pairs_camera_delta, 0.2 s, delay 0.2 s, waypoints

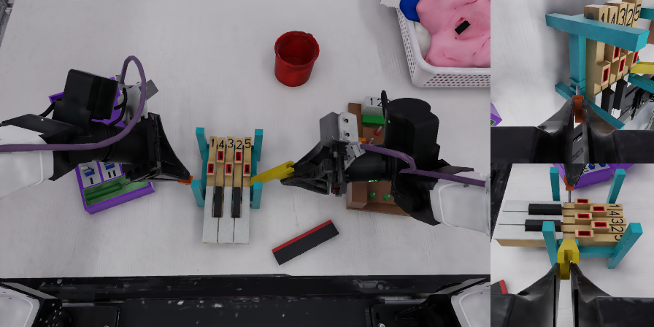R 71 21 636, -99 5 17, 2 -92 39, 9. L -112 15 667, 65 8 75, 75 -25 -62, 7. Camera 699, 1 -40 -92

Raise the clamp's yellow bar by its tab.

R: position x=+1 y=+1 z=+1 rotation rx=-0.6 ry=+0.5 rz=+0.0 grip=-4 | L: position x=+1 y=+0 z=+0 rotation rx=+0.1 ry=-0.1 rz=+0.0 grip=-7
